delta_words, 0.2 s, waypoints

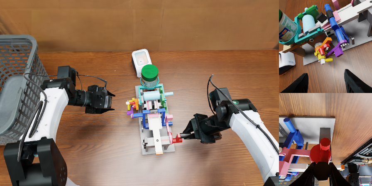R 171 723 212, -56 82 -6, 10 0 -100, 19. L -116 672 327, 78 60 17, -8 36 -93, 48. Camera 866, -1 88 48, 100 1 0

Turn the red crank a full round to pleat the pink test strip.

R right 1 up 2 near 3 tipaway 1 tipleft 1 close 12 L right 0 tipaway 0 close 1
